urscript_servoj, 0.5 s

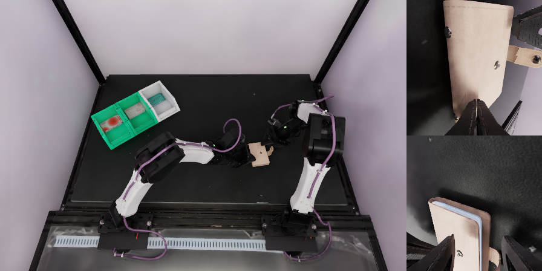R joints -8 120 79 -63 -34 -20, 338 -259 30, -11 57 -81, 11 -81 -58, 40. L joints -55 129 78 10 20 -74, 266 -192 29, 11 -79 -61, 10 -60 80, 0. Camera -171 -12 956, 51 3 -86, 2 -100 -2
servoj([-0.1337, 2.0929, 1.3872, -1.0943, -0.5907, -0.3531]) # right
rq_move(142) # right
servoj([-0.9666, 2.2433, 1.3552, 0.1786, 0.3557, -1.2871]) # left
rq_move(255) # left

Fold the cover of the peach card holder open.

servoj([-0.1309, 2.0997, 1.3977, -1.0953, -0.6280, -0.3487]) # right
rq_move(141) # right
servoj([-0.9764, 2.2836, 1.3843, 0.2116, 0.3522, -1.2998]) # left
